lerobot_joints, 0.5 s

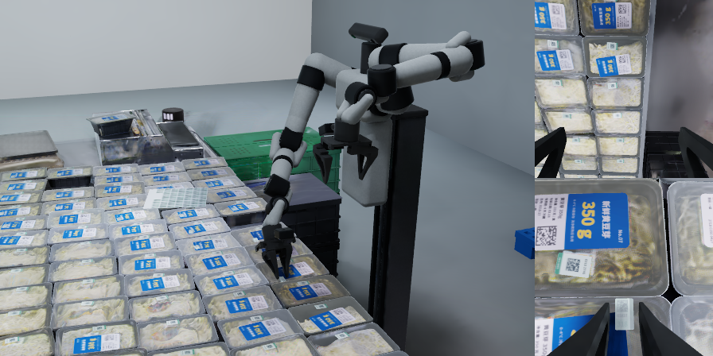R joints -21 -10 -62 -72 -9 39 -36, 379 275 67, 2 64 -77, 100 -1 2, 24. L joints -73 108 -62 -110 8 -8 -81, 297 450 397, 3 0 -100, -100 1 -3, 89. Camera 920 1635 878, -32 -88 -34, -94 34 0
{"right_j1.pos": -21.2, "right_j2.pos": -10.5, "right_j3.pos": -61.8, "right_j4.pos": -71.9, "right_j5.pos": -9.1, "right_j6.pos": 39.3, "right_j7.pos": -35.8, "right_grip.pos": 26, "left_j1.pos": -73.5, "left_j2.pos": 108.2, "left_j3.pos": -61.9, "left_j4.pos": -110.3, "left_j5.pos": 8.0, "left_j6.pos": -7.8, "left_j7.pos": -81.0, "left_grip.pos": 99}

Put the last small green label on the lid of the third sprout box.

{"right_j1.pos": -25.4, "right_j2.pos": -2.1, "right_j3.pos": -61.6, "right_j4.pos": -87.4, "right_j5.pos": -4.1, "right_j6.pos": 46.9, "right_j7.pos": -37.0, "right_grip.pos": 87, "left_j1.pos": -73.5, "left_j2.pos": 108.2, "left_j3.pos": -61.9, "left_j4.pos": -110.3, "left_j5.pos": 8.0, "left_j6.pos": -7.8, "left_j7.pos": -81.0, "left_grip.pos": 99}
